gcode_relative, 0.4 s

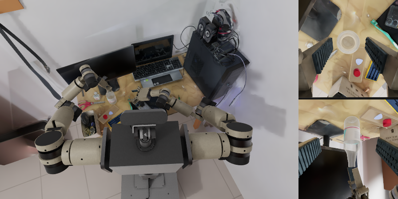R 455 110 148, 28 78 -56, -94 34 0, 76. L 494 267 204, 22 -15 -96, -58 -82 0, 49. Camera -188 -18 1236, 49 -1 -87, -5 -100 -2

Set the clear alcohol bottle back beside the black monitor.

T2 G91 G1 X-2.5 Y2.2 Z21.4 A0.0 B0.0 C0.0 S50.3
